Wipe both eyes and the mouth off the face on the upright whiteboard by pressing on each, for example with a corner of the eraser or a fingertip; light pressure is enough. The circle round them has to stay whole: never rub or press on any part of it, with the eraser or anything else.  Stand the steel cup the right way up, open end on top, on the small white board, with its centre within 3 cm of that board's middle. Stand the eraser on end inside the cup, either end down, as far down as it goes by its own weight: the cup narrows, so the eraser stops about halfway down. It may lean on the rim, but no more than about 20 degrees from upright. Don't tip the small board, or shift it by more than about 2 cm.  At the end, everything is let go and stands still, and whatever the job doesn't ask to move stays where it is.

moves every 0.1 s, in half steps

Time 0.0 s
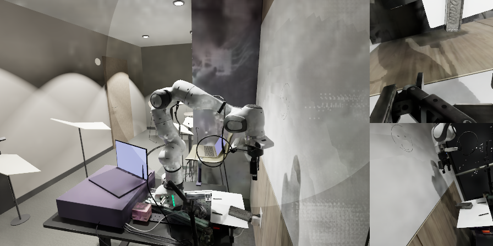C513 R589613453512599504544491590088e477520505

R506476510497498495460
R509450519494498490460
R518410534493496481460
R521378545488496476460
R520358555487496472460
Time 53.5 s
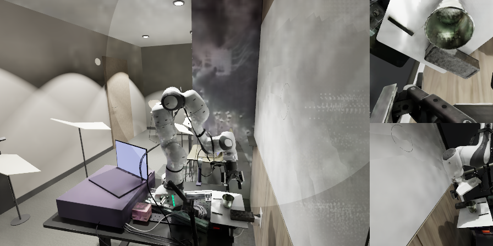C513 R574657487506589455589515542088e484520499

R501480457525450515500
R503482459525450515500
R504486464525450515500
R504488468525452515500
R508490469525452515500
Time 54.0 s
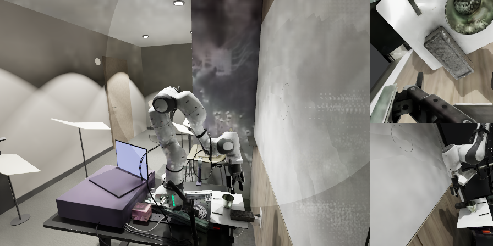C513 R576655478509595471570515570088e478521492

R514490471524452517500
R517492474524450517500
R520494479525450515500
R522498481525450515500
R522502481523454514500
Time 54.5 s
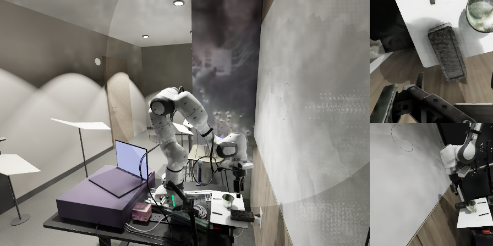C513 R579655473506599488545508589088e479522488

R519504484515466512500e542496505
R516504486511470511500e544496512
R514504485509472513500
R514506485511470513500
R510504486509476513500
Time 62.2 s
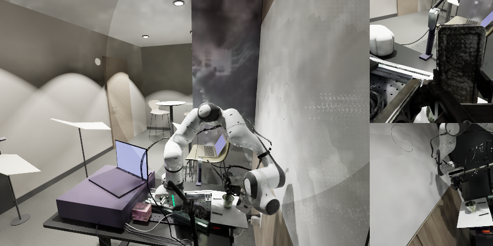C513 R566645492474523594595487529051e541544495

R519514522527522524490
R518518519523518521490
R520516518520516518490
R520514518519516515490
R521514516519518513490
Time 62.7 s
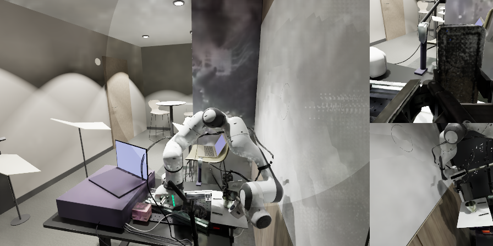C513 R565648495482509598598497518051e546551491

R519514515519518513490
R519514513519518513490
R520514512515516512490
R521510508512512507490
R521506506509508505490
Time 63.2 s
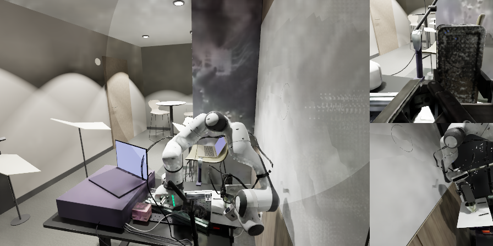C513 R564650497488501599599503512051e549555489

R524502504506506502490
R526500505506506500490
R526498503504506499490
R524500502504504499490
R518502501
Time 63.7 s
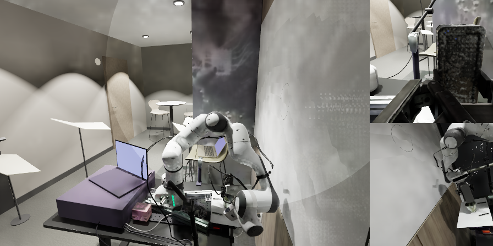C513 R566649497491499600600503509051e549556489

R513504499
R508506500
R504504499
hold
hold
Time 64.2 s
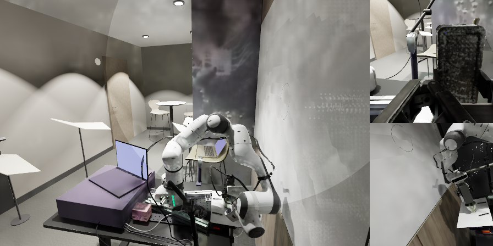C513 R568650497491498600599503509051e551558489

hold
hold
hold
hold
hold
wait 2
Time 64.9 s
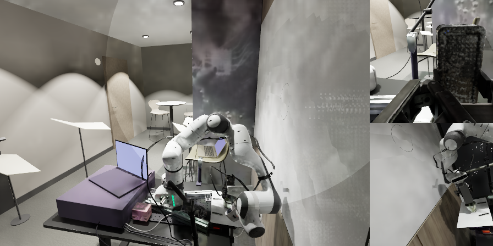C513 R568650497490499600599503510051e551558489

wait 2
R498506501
R498514501
R496524501
R496532501
R498540501
R499544502
R502546501
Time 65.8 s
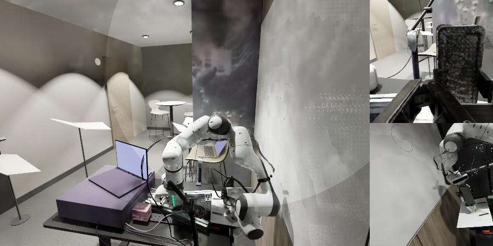C513 R567653498490498600599505510051e552560489

R502546499
R505544497
R505542495
R505534495
R506526493
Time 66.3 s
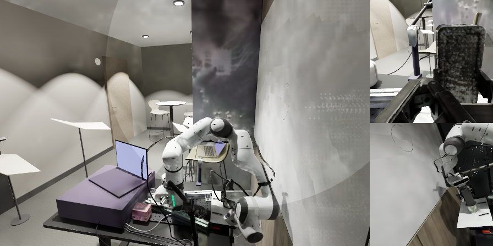C513 R566658498490498599599505510051e554564489

R504520493
R506518493
R506516493499502496538
R506516493499502496538
R503514495501502496538
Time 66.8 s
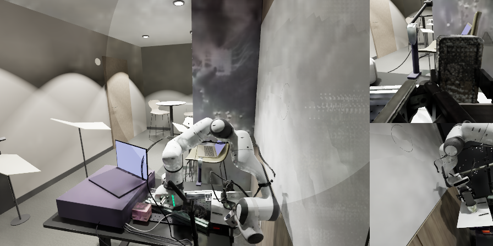C513 R567659498490499599599504510062e554564489

R503510497501502498531
R501506498501502498521
R500502500500500500512
hold
hold
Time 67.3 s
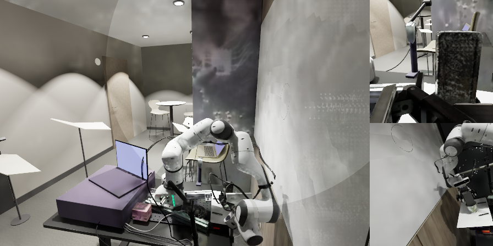C513 R567660497491498600600503509088e554565487

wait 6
R502498478
R504496453
R506488431
R502482422
R498478423
R497480435e489514456
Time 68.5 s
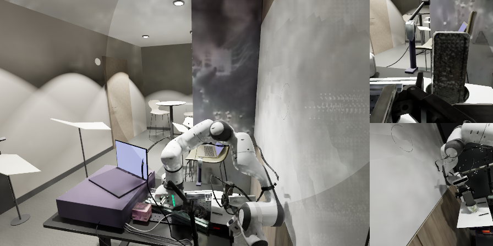C513 R569659487492500600600502508088e554566482

R496484453503498505500e493512465
R495484464505496505500
R495484472505496503500
R494484476505494503500
R494484478505496503500
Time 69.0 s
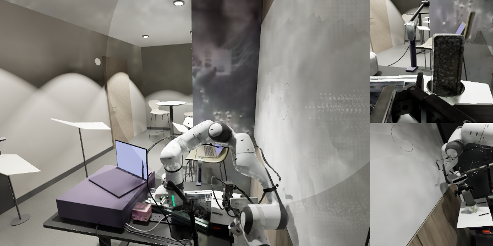C513 R569657482492501600600502508088e552567479

R494484476505496505500
R494484476505496505500
R494484478505496505500
R493486481505496503500
R493490488505498503500
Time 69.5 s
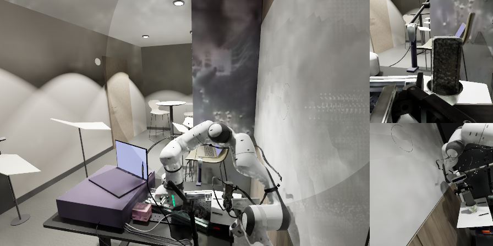C513 R570656479492500600600502508088e552568477

R492492490505498503500
R492492492505498503500
R491492494505496503500
R493494494
R497496495
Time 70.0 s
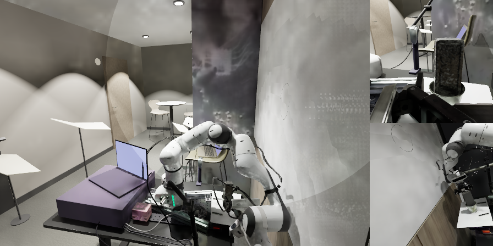C513 R569655478491499600600503509088e552568477

hold
hold
hold
hold
hold
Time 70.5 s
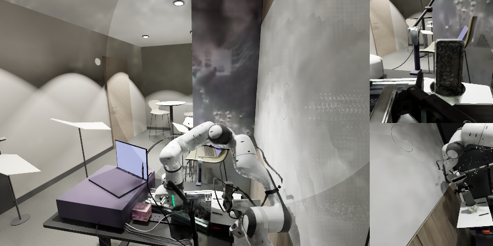C513 R569655478490498599599503510088e552569476

hold
hold
hold
hold
hold
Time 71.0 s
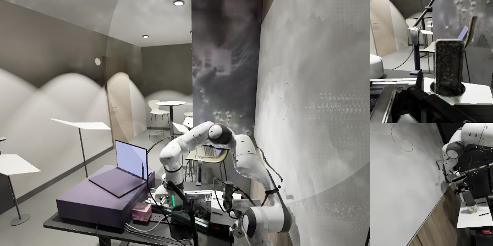C513 R569655478490498599599503510088e552569476

hold
hold
hold
hold
hold
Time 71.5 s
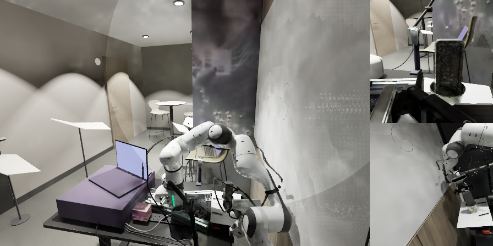C513 R569655478490498599599503510088e552569476

done
